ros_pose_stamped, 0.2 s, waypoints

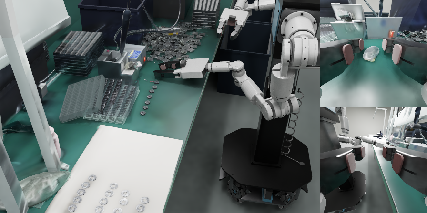R 319 -301 132, 18 97 -14, 98 -18 0, 69. L 665 -10 27, 96 -13 -24, -14 -99 -3, 71. Base. Camera 282 1896 1165, 16 -80 -58, -98 -19 0
right_pose: {position: {x: 0.3194, y: -0.3014, z: 0.1319}, orientation: {x: -0.582, y: -0.483, z: -0.502, w: 0.421}}
right_gripper: {position: 0.0694}
left_pose: {position: {x: 0.6650, y: -0.0104, z: 0.0267}, orientation: {x: 0.786, y: -0.066, z: 0.614, w: 0.031}}
left_gripper: {position: 0.0709}
base: {forward: 0.0000, left: 0.0000, turn_left: 0.000}

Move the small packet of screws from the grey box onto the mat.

right_pose: {position: {x: 0.3188, y: -0.3017, z: 0.1323}, orientation: {x: -0.579, y: -0.485, z: -0.505, w: 0.418}}
right_gripper: {position: 0.0689}
left_pose: {position: {x: 0.6655, y: -0.0088, z: 0.0437}, orientation: {x: 0.784, y: -0.064, z: 0.616, w: 0.032}}
left_gripper: {position: 0.0700}
